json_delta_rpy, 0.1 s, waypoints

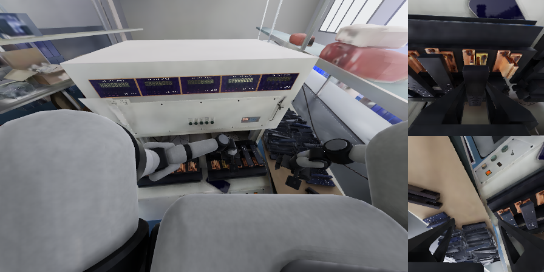R 338 -351 179, 11 -9 -99, 52 86 -2, 88. L 464 -78 115, 26 4 -97, -11 99 1, 34. Base. Camera 65 60 715, 70 0 -72, 1 -100 0

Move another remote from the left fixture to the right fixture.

{"right": {"position": {"x": 0.1, "y": 0.0, "z": -0.1}, "rotation": {"roll": 0.0, "pitch": -0.1, "yaw": 0.4}, "grip": 1.00}, "left": {"position": {"x": -0.5, "y": -0.1, "z": -0.2}, "rotation": {"roll": 0.2, "pitch": -0.1, "yaw": 0.4}, "grip": 0.25}}
